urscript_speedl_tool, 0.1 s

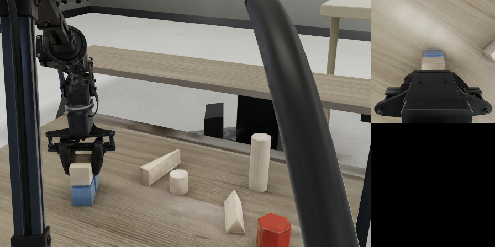R -155 330 620, 0 100 0, 100 0 2, 29. Camera 378, 0 39 92, 100 0 0

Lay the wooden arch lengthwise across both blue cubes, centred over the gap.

speedl(in_tool([0.005, 0.000, -0.007, 0.00, 0.00, 0.00]), a=5)
rq_move(43)
